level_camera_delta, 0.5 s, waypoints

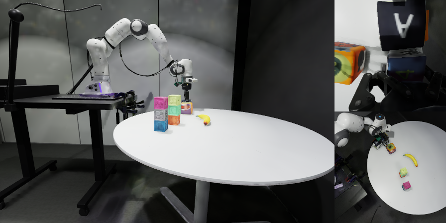R 156 193 1265, 1 100 0, 4 0 100, 84. Camera 245, 0 20 98, 100 0 0

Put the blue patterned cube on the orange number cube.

R501500500500500500459
